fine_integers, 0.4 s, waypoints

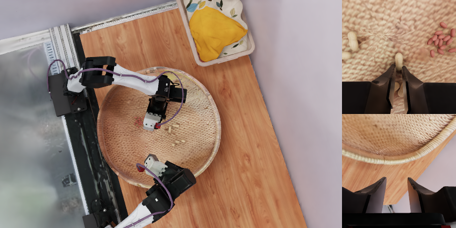R 339 -162 227, 28 38 -88, 69 56 46, 36. L 309 100 29, -29 -48 -83, -86 50 1, 11. Camera 282 -125 1493, 6 14 -99, 96 -28 2
33864,-16249,22715,12371,26808,7237,3592,30935,9986,2902,12946,-22425,3836,1142

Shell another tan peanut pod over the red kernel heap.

32658,-9046,23524,10370,27052,6751,3596,32370,7891,12914,14539,-18522,8522,748
